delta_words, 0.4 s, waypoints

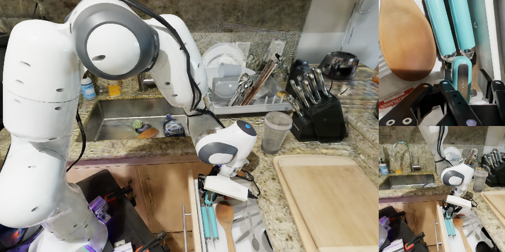R 74 703 482, -27 96 0, -95 -26 17, 41. Camera 779, 0 61 80, 100 0 0

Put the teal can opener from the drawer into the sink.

R right 1 down 12 away 3 tipright 1 open 1
